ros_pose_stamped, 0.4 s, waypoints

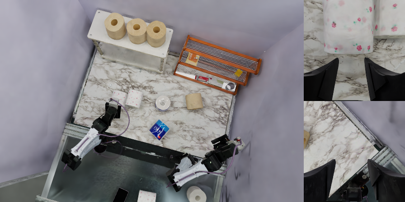R 161 -456 300, 50 -48 -72, -69 -72 0, 68. L 226 252 91, 71 0 -71, 1 -100 1, 53. Camera 98 -43 1522, 17 4 -98, 25 -97 0
right_pose: {position: {x: 0.1606, y: -0.4562, z: 0.3002}, orientation: {x: 0.862, y: -0.345, z: 0.345, w: 0.138}}
right_gripper: {position: 0.0675}
left_pose: {position: {x: 0.2260, y: 0.2519, z: 0.0906}, orientation: {x: 0.924, y: 0.008, z: 0.383, w: 0.004}}
left_gripper: {position: 0.0534}

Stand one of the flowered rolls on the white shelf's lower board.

right_pose: {position: {x: 0.1609, y: -0.4561, z: 0.3008}, orientation: {x: 0.862, y: -0.345, z: 0.345, w: 0.142}}
right_gripper: {position: 0.0677}
left_pose: {position: {x: 0.2211, y: 0.2548, z: 0.0806}, orientation: {x: 0.929, y: 0.002, z: 0.369, w: 0.000}}
